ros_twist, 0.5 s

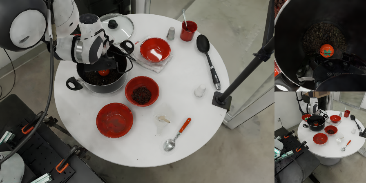R 553 122 34, 0 0 -100, -73 68 0, 79. Camera 248 -368 871, 34 30 -89, 64 -77 -1

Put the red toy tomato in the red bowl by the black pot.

twist: {linear: {x: 0.000, y: 0.000, z: 0.001}, angular: {x: 0.00, y: 0.00, z: -0.01}}
gripper: {position: 0.038}
